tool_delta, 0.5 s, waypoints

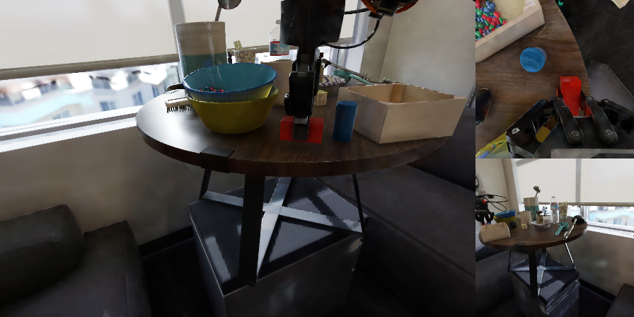R 91 128 330, 0 100 0, -33 0 -94, 30. Camera 162, -2 47 88, 100 5 0

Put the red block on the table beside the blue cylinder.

R498502516500500503471
